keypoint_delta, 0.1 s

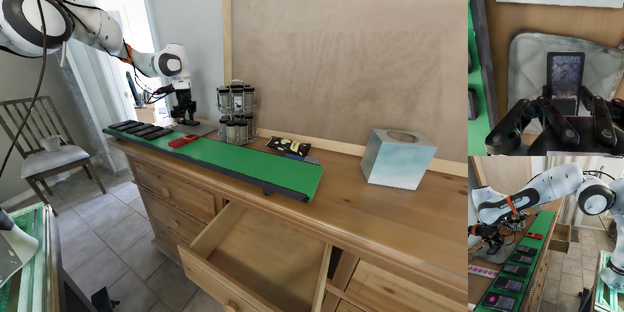R -254 283 940, 0 100 1, 51 0 86, 53. Camera 335, -2 47 88, 100 4 0

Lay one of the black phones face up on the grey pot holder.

R502507501520499534481500463
